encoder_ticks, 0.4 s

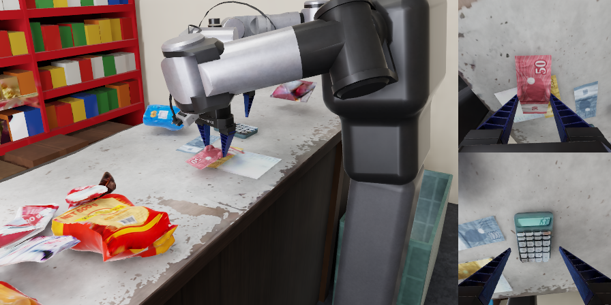R joints -84 -46 66 -65 -87 89 -44, 458 -190 48, 0 0 -100, -15 -99 0, 102. L joints -72 47 -55 -104 79 95 -55, 354 94 55, 0 0 -100, 97 -26 0, 63. Camera -203 936 470, 48 -79 -39, -85 -52 1
1090,1527,2798,1311,1053,3058,1550,102,1229,2588,1421,869,2947,3124,1421,63

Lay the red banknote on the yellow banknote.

1091,1527,2798,1311,1053,3058,1550,103,1151,2480,1373,999,2941,3106,1265,45
